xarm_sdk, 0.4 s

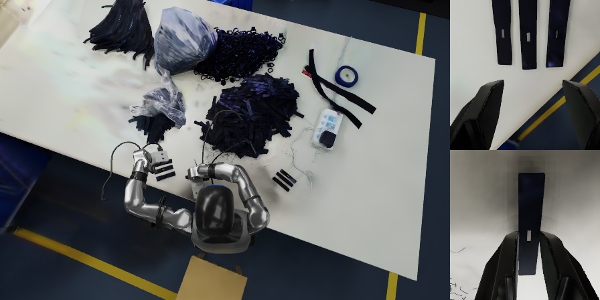R 204 108 27, 0 -1 -100, -16 99 -1, 16. L 263 313 96, 0 -1 -100, -96 -28 1, 50. Camera -14 -26 1133, 32 0 -95, -2 -100 -1
right.set_servo_cartesian([203.6, 107.9, 27.4, -179.4, -0.1, -170.6])
right.set_gripper_position(166)
left.set_servo_cartesian([262.6, 312.8, 96.4, 179.6, -0.4, -73.9])
left.set_gripper_position(515)

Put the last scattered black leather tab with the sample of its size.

right.set_servo_cartesian([199.1, 108.8, 38.2, -179.6, -0.9, -170.3])
right.set_gripper_position(57)
left.set_servo_cartesian([262.6, 312.9, 96.3, 179.6, -0.4, -73.8])
left.set_gripper_position(519)
